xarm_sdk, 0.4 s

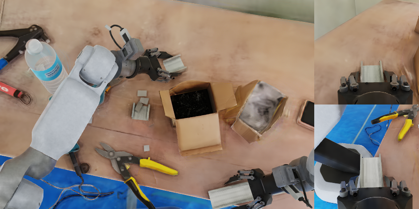R 173 -242 15, -9 61 -79, 99 15 -1, 64. L 574 -133 9, 23 -73 -65, -95 -31 0, 64. Camera 117 -39 992, 32 -3 -95, -8 -100 0
right.set_servo_cartesian([173.4, -242.2, 15.5, -179.6, -37.9, 98.2])
right.set_gripper_position(604)
left.set_servo_cartesian([573.5, -132.6, 8.8, 179.6, -49.6, -71.7])
left.set_gripper_position(604)

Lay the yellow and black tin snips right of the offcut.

right.set_servo_cartesian([173.4, -242.5, 15.4, -179.6, -37.9, 98.2])
right.set_gripper_position(658)
left.set_servo_cartesian([574.8, -131.5, 8.9, 179.6, -49.6, -71.8])
left.set_gripper_position(659)
